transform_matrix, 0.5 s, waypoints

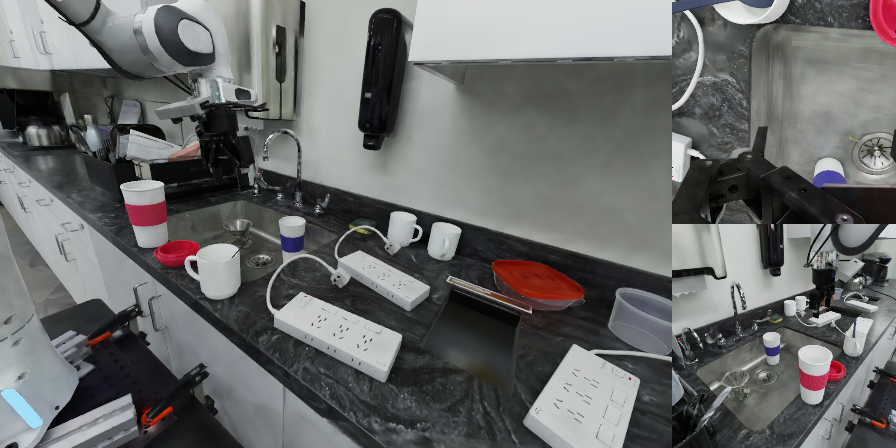R 413 48 336, 4 -16 -99, -4 99 -16, 84. Camera 25 -495 513, 78 50 -38, 56 -82 8
matrix: -0.998 -0.041 0.036 0.413 -0.047 0.986 -0.157 0.048 -0.029 -0.159 -0.987 0.336; gripper: 0.084

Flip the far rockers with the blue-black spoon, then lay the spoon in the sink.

matrix: -0.984 0.179 -0.006 0.402 0.178 0.977 -0.116 0.011 -0.015 -0.115 -0.993 0.331
